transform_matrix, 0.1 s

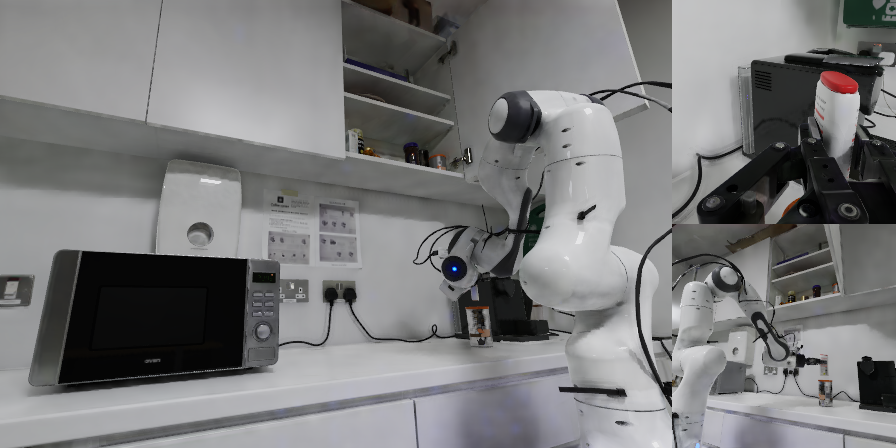R 551 -310 227, 60 -80 -2, -80 -60 1, 24. Camera -344 620 131, 88 -39 25, -40 -92 -2
matrix: 0.015 -0.804 0.595 0.551 -0.010 -0.595 -0.804 -0.310 1.000 0.006 -0.016 0.227; gripper: 0.024

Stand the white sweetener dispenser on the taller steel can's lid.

matrix: 0.006 -0.809 0.588 0.555 -0.005 -0.588 -0.809 -0.316 1.000 0.002 -0.007 0.231; gripper: 0.000
